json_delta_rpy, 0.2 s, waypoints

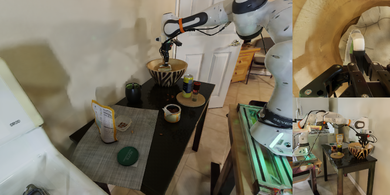R 600 -458 139, 0 0 -100, -41 91 0, 18. Camera 286 591 508, 37 -77 -52, -91 -41 -4

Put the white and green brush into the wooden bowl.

{"arm": {"position": {"x": -0.9, "y": 0.1, "z": -0.6}, "rotation": {"roll": 0.2, "pitch": 0.0, "yaw": -0.6}, "grip": 0.00}}
